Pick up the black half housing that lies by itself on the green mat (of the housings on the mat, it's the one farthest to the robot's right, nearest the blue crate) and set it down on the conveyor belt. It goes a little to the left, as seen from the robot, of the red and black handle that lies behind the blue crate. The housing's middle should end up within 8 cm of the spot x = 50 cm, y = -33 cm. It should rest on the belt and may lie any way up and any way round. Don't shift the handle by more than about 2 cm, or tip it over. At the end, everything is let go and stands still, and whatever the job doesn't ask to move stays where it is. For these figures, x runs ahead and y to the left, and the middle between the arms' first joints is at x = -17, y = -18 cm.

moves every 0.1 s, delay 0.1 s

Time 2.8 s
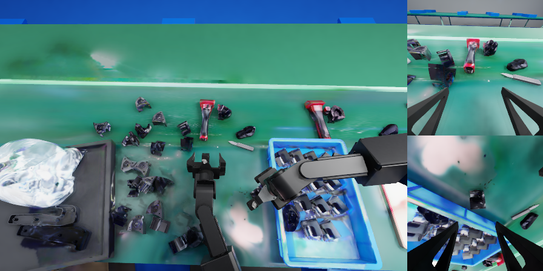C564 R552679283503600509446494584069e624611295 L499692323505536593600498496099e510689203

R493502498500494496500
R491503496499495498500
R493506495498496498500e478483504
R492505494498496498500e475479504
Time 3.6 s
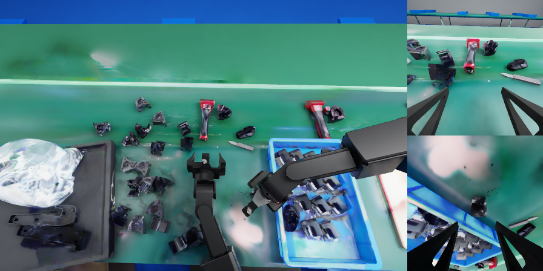C564 R548681281507600507437499577069e612599298 L499692323505536593600498496099e510689203

R498501499
R498500499
R498500499
R498500499
hold
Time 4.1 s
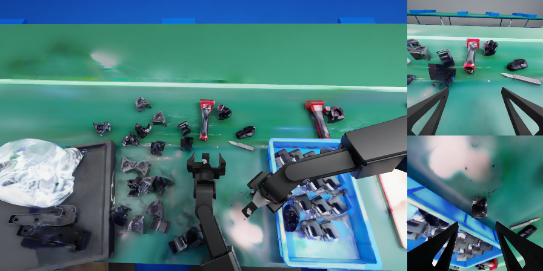C564 R548682281507600506436500577069e611599298 L499692323505536593600498496099e510689203

hold
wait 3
R501515505500501500495
R502529510500502500495
R504531509500503499495
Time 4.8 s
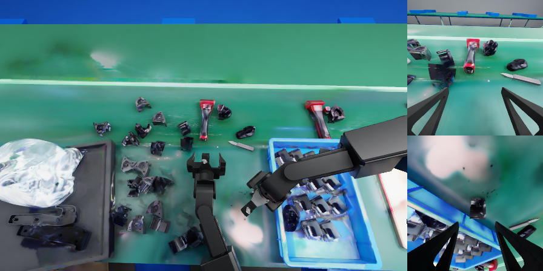C564 R548684283506600507437498577066e611600298 L499692323505536593600498496099e510689203

R505534502
R504536501
R504528499
R503522496
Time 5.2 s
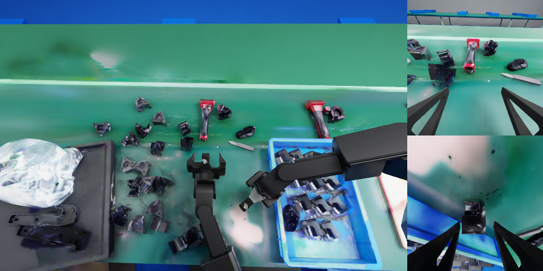C564 R549696285507599507438498579063e610608298 L499692323505536593600498496099e510689203

R500519499e504524496
R501515498499500499495e505522496
R499509494497501501495
R500501499499500501492
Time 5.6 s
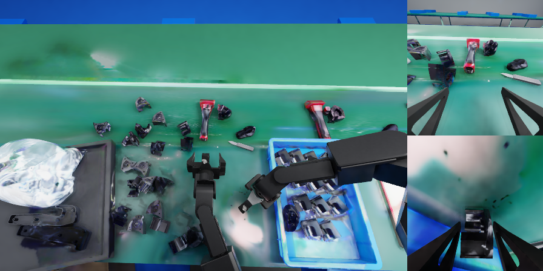C564 R549703284508599506437500578059e610614297 L499692323505536593600498496099e510689203

R500499501500501501492
R501500501500501500492
R501500501500501500492
R501501501500500500492
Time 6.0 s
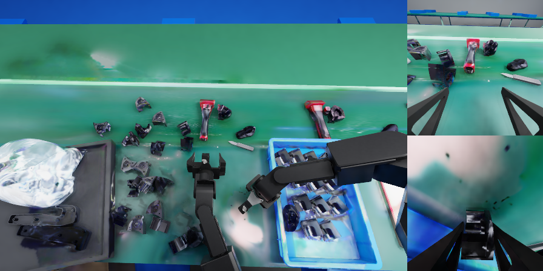C564 R549702284507600506437500578044e610615297 L499692323505536593600498496099e510689203

R501501501500500500492
R501500500500501500492
R500500500500500500495
R500500499500500500495
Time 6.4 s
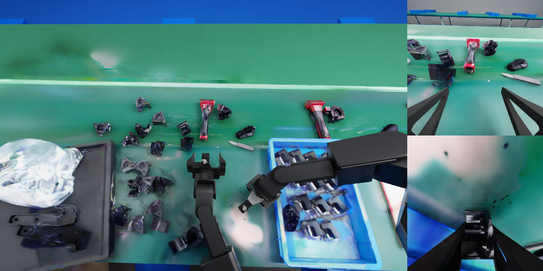C564 R549702285508600506438500578040e611615297 L499692323505536593600498496099e510689203

R498489499500500500506
R496477499
R494462501
R493453505
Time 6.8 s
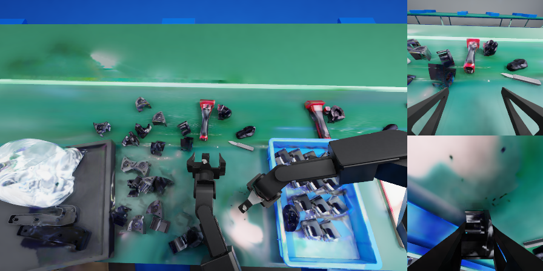C564 R549698284509600504439502579040e611612297 L499692323505536593600498496099e510689203

R493452509
R494454511
R496472509e496469501
R498489504e496482500
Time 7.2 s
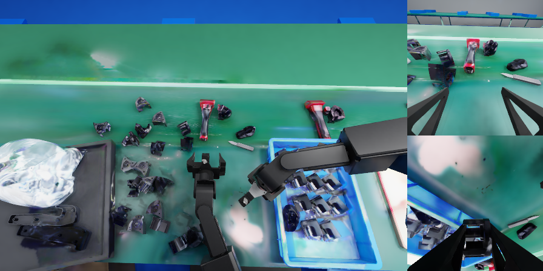C564 R547680288507600505439500579038e612600298 L499692323505536593600498496099e510689203

R502500498
R501502494
R500501495
R500501495
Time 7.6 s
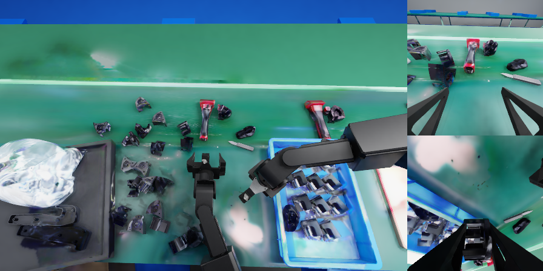C564 R547679290507600507439499579038e611596298 L499692323505536593600498496099e510689203

R500501496
R499500497
R499500498
hold
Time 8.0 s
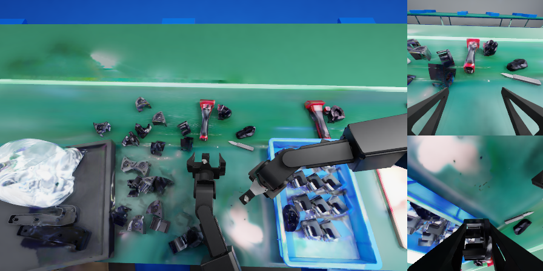C564 R547679289508600506438500579038e611596298 L499692323505536593600498496099e510689203

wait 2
R505496513501499500500
R511492527502497499500
R511490535504500498500
R514489542505502498500
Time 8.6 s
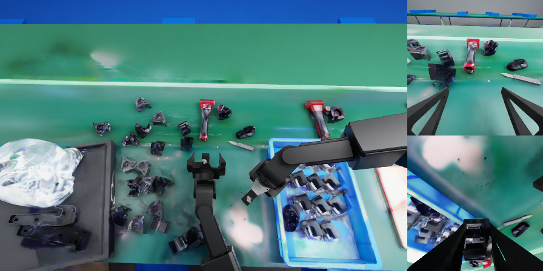C564 R548678291508600505434501575038e611594298 L499692323505536593600498496099e510689203

R515490541503500499500
R517489545504501499500
R512490535505503499500
R511491533504502499500
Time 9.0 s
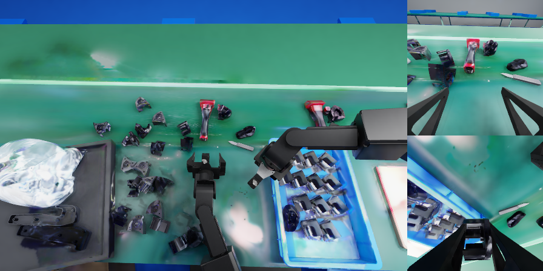C564 R554675303510599508432501573038e614590298 L499692323505536593600498496099e510689203

R513491535503499499500
R516488545505501499500
R512489535505502500500
R512490533504502500500
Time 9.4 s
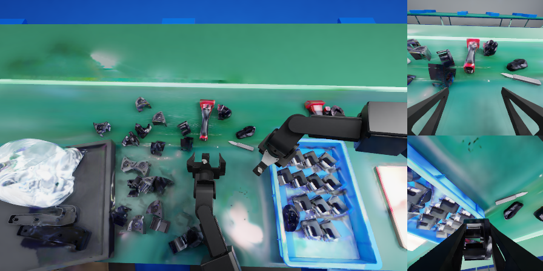C564 R559672315512599512430500571038e615588297 L499692323505536593600498496099e510689203

R514492535503499499500
R517491543504501499500
R512493530503503500500
R512496529502502500500
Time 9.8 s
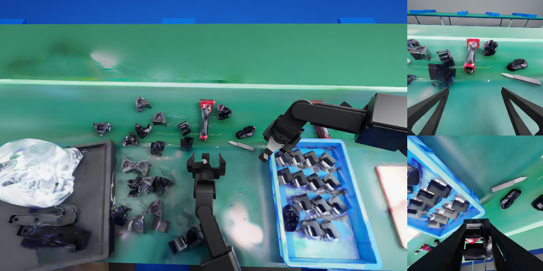C564 R563670327513598515428499569038e616588297 L499692323505536593600498496099e510689203

R516498533502499499500
R517498539502502500500
R511499524
R510502523501502501500e496499501
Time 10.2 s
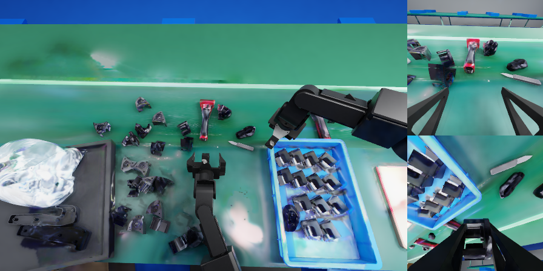C564 R569669337515597518425500566038e617590297 L499692323505536593600498496099e510689203

R514503529502499499500e491495501
R520500536503500497500
R514495526503501498500
R514498524502501498500
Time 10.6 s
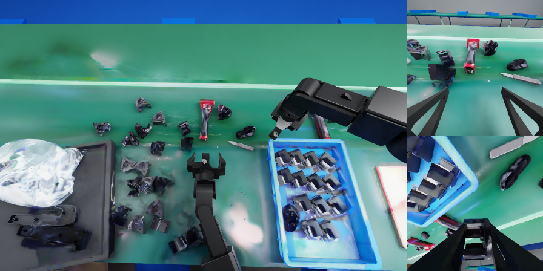C564 R574671347515597519424499565038e614590298 L499692323505536593600498496099e510689203

R516502531502498498500e479485500
R522502537504499497500e476487500
R521496529505500495500
R520501525503502497500
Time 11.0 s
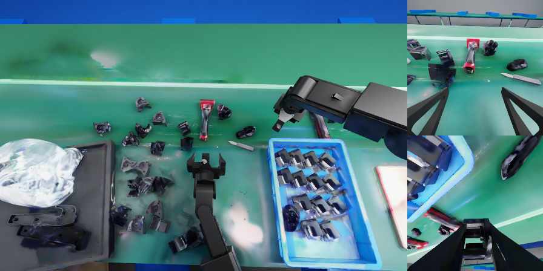C564 R580673357516596521421499562038e606587298 L499692323505536593600498496099e510689203

R518508530503499498500
R522512534504499496500
R518510521502502497500
R516520514502502497500e497527502
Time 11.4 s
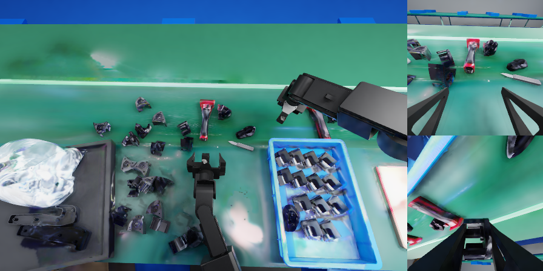C564 R584676367516596524419499559038e600590299 L499692323505536593600498496099e510689203

R512526516503499498500e496534501
R508539513500501502500
R507525508
R509518506502503498500
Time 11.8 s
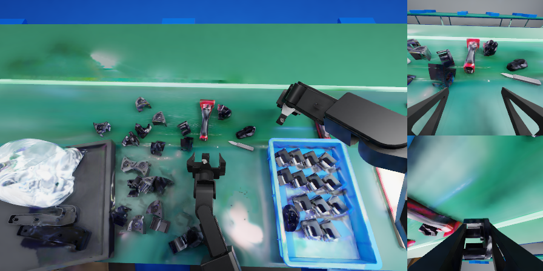C564 R587687371517595526417499556038e597601299 L499692323505536593600498496099e510689203

R508517507502502499500e496522498
R509523505e493528497
R500530496498503503500
R501521498
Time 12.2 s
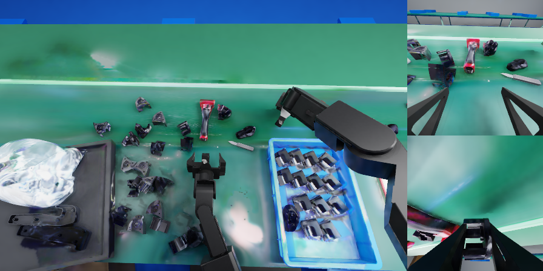C564 R589695373519595527418500557038e593609298 L499692323505536593600498496099e510689203

R505510503
R509506505502503499500
R510507503501503499500
R507511499
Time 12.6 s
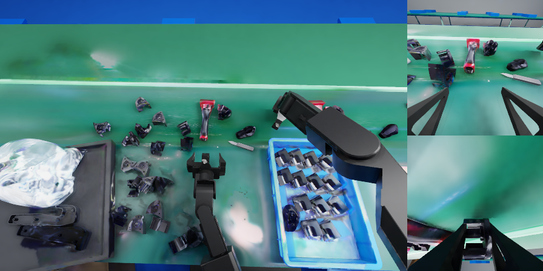C564 R588699373517595527418499557038e589614297 L499692323505536593600498496099e510689203

R506510500
R506508501
R508506501e494510496
R509504501e500506499
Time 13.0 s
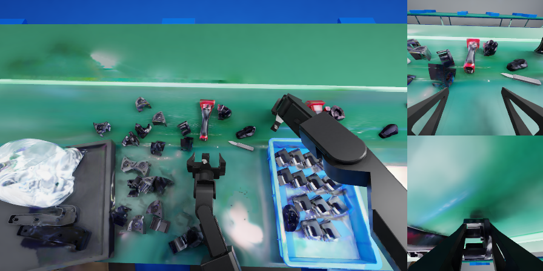C564 R588702373519594527418500557038e585618296 L499692323505536593600498496099e510689203

R504505498500503502500
R500504497500503502500
R499502498e498500500
R503501500e497500499
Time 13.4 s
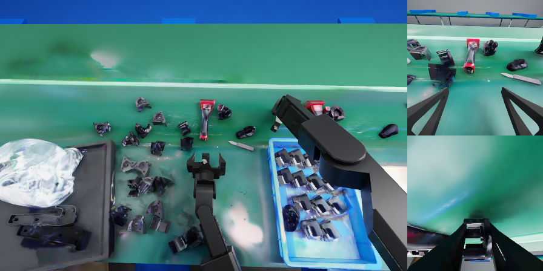C564 R586703373515595527420496560039e585619295 L499692323505536593600498496099e510689203

R510500502500497495500
R502506496499504504500
R503503498
Re497500499
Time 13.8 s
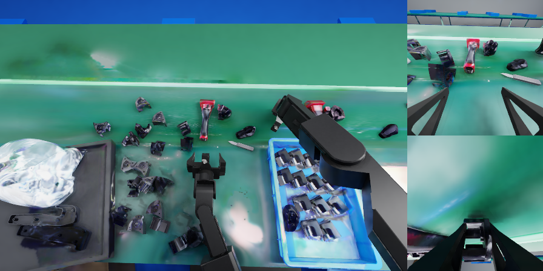C564 R588703373518594527419499558039e585619295 L499692323505536593600498496099e510689203

R503499501e496501499
R506499502501498496500
R501502499
hold
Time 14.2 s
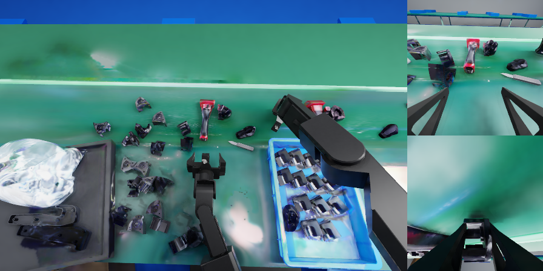C564 R588704373519594528418499557039e584619295 L499692323505536593600498496099e510689203

R503499501e497501499
R503499501e496502499
R505499501500499496500
hold
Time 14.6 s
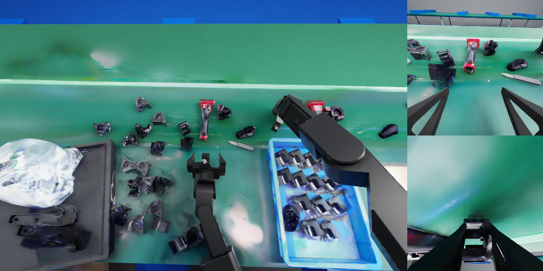C564 R589703373518595527418499558039e584619295 L499692323505536593600498496099e510689203

Re502502500
R497499501e504499501
R488505495498503508500
R497502498
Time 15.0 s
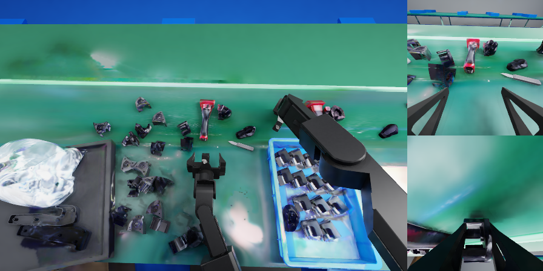C564 R590703374520594528418501558039e585620295 L499692323505536593600498496099e510689203

R498501499e498499500
R503499500
hold
R497502499
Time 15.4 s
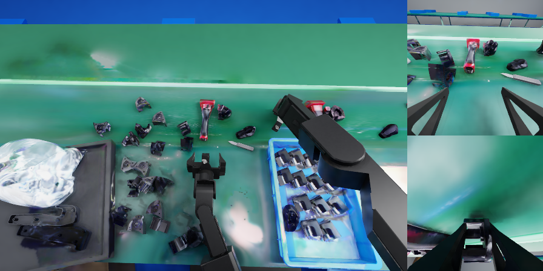C564 R589703373520594527419500558039e585620295 L499692323505536593600498496099e510689203

hold
R504500500
hold
hold
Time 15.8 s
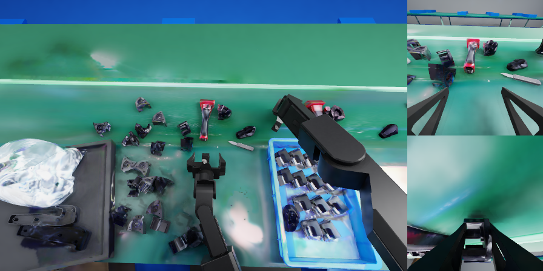C564 R589703373519594527419500558039e585620295 L499692323505536593600498496099e510689203

R499501500500500500530
R499500500500500500530
R500500499500500500518e505499501
Re506498502
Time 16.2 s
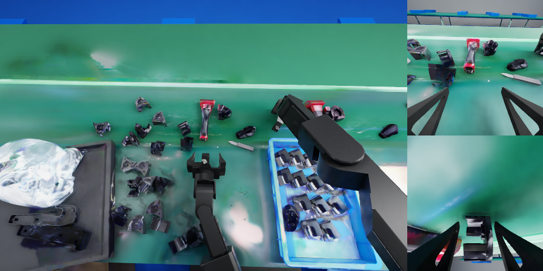C564 R589704373520594527419501559067e585620295 L499692323505536593600498496099e510689203

R496499501
R506494505502499497500
R504496503
R497487501
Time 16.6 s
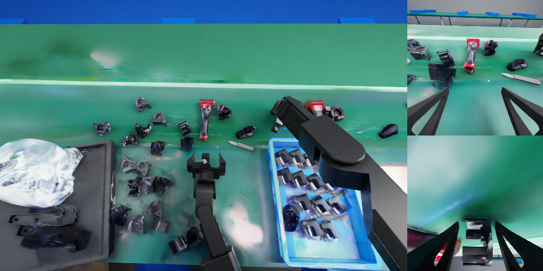C564 R589704373520594527418501558067e586619296 L499692323505536593600498496099e510689203

R499478501
R498465503
R496461501
R491461499499497502500
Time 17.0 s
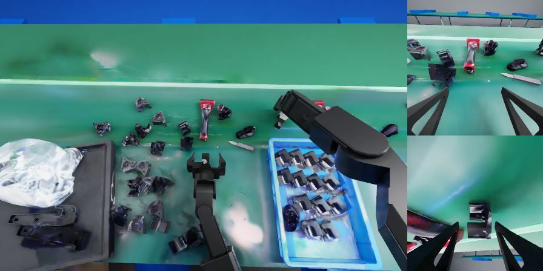C564 R591692374521594527419501559067e596611298 L499692323505536593600498496099e510689203

R491462498499498502500
R494478498e514487501
R498494498e509498500
R499508494
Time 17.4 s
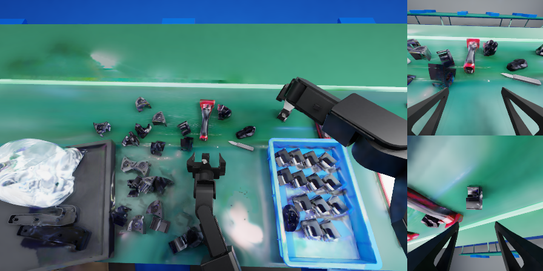C564 R589680375520594529418499558067e601603299 L499692323505536593600498496099e510689203

R500509494
R501508495
R501508495
R501507495
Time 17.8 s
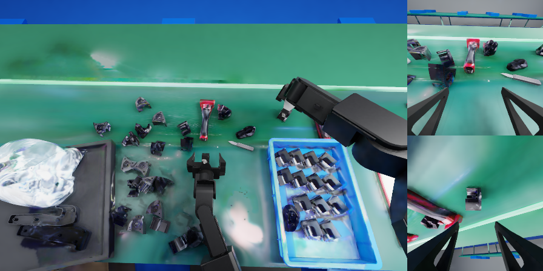C564 R588680374518594528418499558067e602603299 L499692323505536593600498496099e510689203

R502504497
R502501499
hold
hold
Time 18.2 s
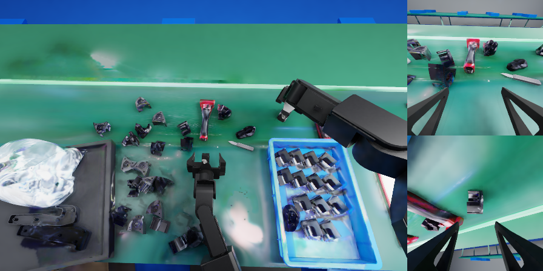C564 R588682373519594527418499558067e602603299 L499692323505536593600498496099e510689203

hold
hold
hold
hold
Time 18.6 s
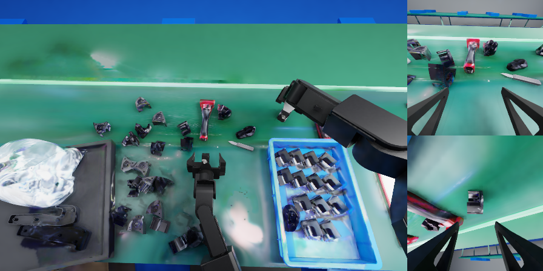C564 R588682373519594527418499558067e602603299 L499692323505536593600498496099e510689203

hold
hold
hold
hold
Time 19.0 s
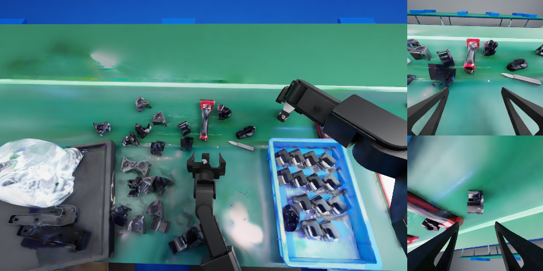C564 R588682373519594527418499558067e602603299 L499692323505536593600498496099e510689203

hold
hold
hold
